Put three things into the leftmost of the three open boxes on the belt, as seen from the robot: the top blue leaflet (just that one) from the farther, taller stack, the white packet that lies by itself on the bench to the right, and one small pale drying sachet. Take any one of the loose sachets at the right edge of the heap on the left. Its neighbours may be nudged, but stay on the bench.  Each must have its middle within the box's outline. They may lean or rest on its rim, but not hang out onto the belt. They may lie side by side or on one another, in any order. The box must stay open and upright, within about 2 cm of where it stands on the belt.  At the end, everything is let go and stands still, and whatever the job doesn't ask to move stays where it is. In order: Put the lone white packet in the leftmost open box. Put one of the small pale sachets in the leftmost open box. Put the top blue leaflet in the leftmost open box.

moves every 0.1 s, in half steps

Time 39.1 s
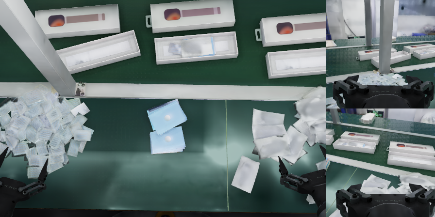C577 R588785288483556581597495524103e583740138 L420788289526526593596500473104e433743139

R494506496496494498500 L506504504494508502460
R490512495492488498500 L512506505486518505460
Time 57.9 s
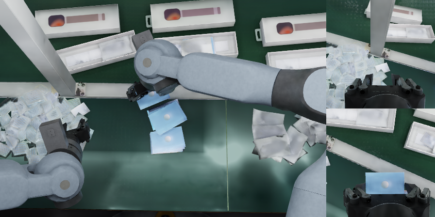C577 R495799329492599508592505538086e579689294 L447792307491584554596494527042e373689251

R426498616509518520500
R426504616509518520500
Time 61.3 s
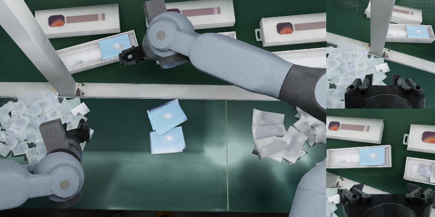C577 R491791347477596519595518526095e584693292 L447792307491584554596494527042e373689251

hold
hold
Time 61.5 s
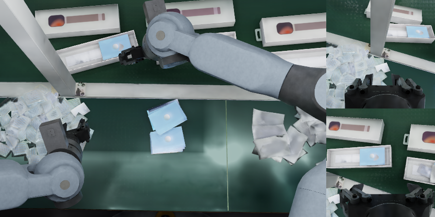C577 R490791347477596519595518526095e584693292 L447792307491584554596494527042e373689251

hold
hold
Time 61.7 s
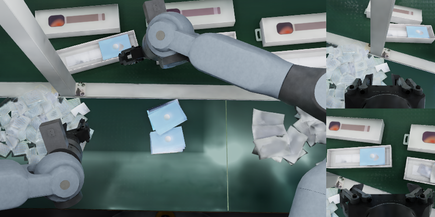C577 R490791347477596519595518526095e584693292 L447792307491584554596494527042e373689251

hold
hold
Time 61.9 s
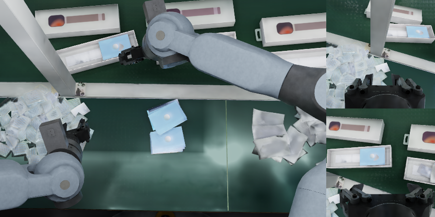C577 R490791347477596519595518526095e584693292 L447792307491584554596494527042e373689251

hold
hold
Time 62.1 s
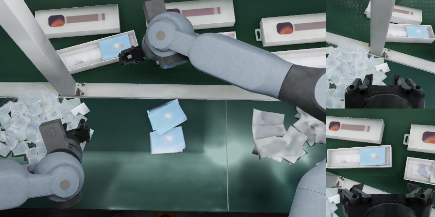C577 R490791347477596519595518526095e584693292 L447792307491584554596494527042e373689251

hold
hold
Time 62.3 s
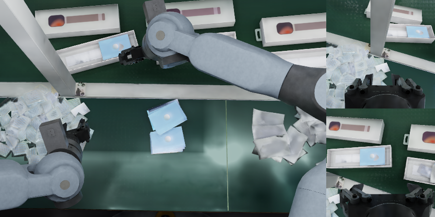C577 R490791347477596519595518526095e584693292 L447792307491584554596494527042e373689251

done
